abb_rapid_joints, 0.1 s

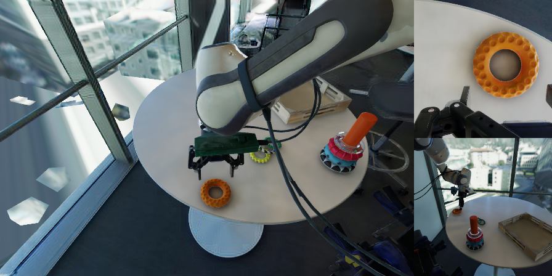R joints 21 46 8 -93 8 129 45, 550 330 44, -24 11 -96, 39 92 1, 88. Camera 283 505 537, 61 -33 -72, -48 -88 0
MoveAbsJ [20.6,45.9,7.8,-93.3,8.4,129.1,44.6], vmax, fine, tool0;
g_MoveTo 88.0;

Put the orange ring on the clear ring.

MoveAbsJ [20.7,46.6,7.8,-92.7,7.8,129.3,45.7], vmax, fine, tool0;
g_MoveTo 88.4;
